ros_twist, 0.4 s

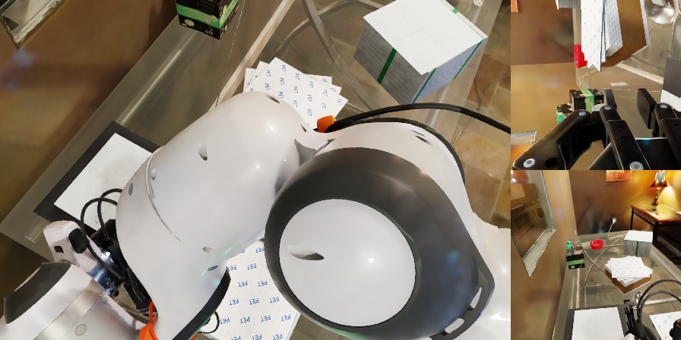R 456 290 122, 80 -53 -26, -24 12 -96, 28. Camera 151 201 801, 45 -6 -89, -3 -100 6

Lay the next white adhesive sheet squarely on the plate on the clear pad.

twist: {linear: {x: 0.048, y: -0.239, z: -0.019}, angular: {x: -0.03, y: -0.03, z: -0.11}}
gripper: {position: 0.028}
